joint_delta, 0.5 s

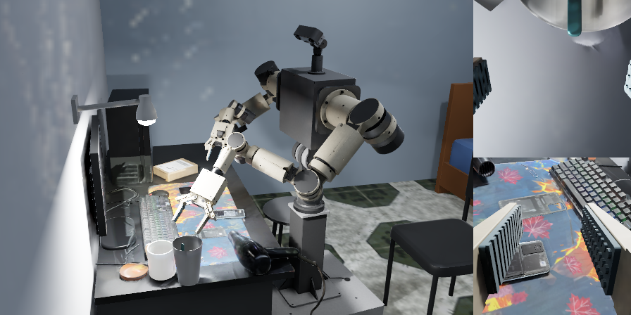R joints 146 -77 16 115 23 -59 -147, 413 -49 212, 51 72 -47, 85 -51 14, 36. L joints -136 -83 143 -82 7 94 91, 655 435 190, 65 36 -67, -63 75 -21, 76. Camera 948 1674 871, -32 -88 -34, -94 34 0

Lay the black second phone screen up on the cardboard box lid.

R525409574307501374585501 L500500500500500500500499
